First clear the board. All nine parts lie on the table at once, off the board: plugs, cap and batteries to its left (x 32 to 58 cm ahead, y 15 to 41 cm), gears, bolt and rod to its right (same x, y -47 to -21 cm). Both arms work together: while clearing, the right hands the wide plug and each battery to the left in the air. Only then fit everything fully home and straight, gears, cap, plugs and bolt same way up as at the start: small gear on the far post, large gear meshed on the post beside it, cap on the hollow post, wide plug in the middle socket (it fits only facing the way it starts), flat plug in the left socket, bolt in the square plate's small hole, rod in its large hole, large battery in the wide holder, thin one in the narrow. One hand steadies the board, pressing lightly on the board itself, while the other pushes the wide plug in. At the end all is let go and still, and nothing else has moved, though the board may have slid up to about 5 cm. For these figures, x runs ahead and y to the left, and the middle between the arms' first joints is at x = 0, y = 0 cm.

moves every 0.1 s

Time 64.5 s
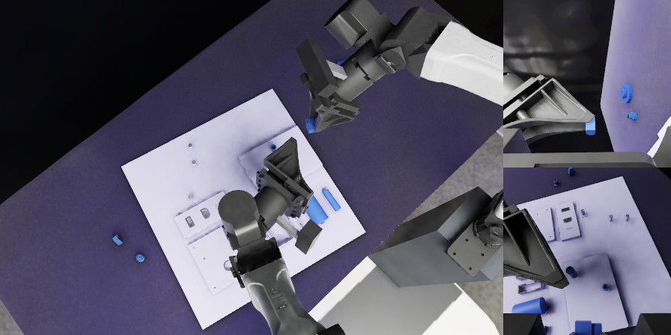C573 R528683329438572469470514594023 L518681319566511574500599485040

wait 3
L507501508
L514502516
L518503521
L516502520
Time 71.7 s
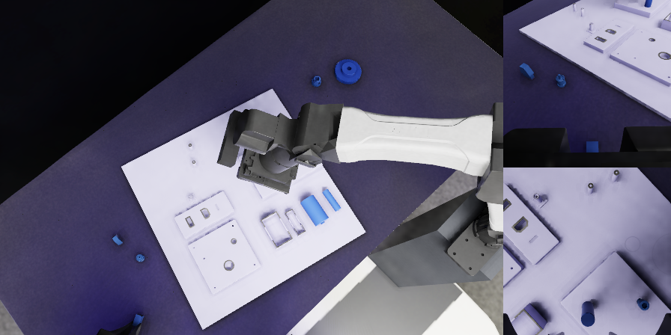C573 R510702310467594507523501597045 L443716240528550582595501468009

R502501500 L502502499
L502502499
L502502499
R497510501 L502502499
R493520502 L501502499
R491526503 L501502499
R490528503 L501502498
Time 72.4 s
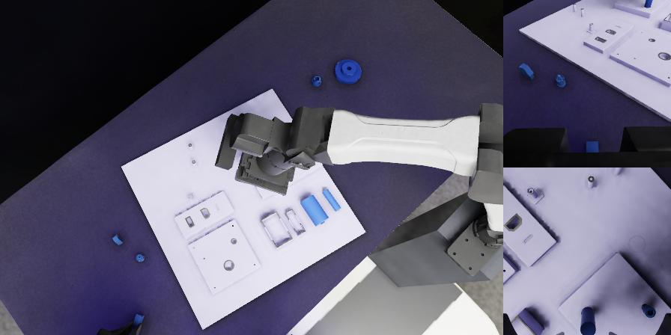C573 R509707310469595507523501597045 L443716241528550582595500468009

R491522502 L501502498
R491516502501499503500 L501502498
R491510502501499504500 L501501499
R493507502501499503500
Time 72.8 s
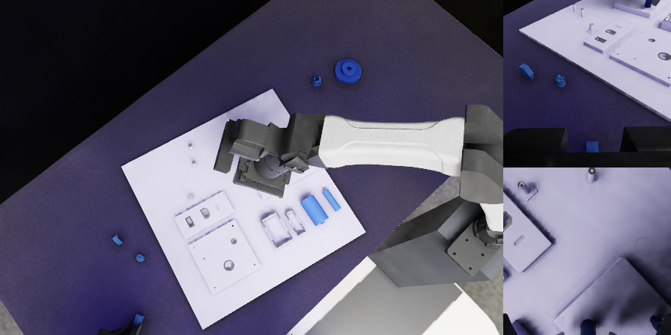C573 R509712311469595507523501597045 L443716241528550582595500468009

R494505502
R495505501
R496504501
R496502501
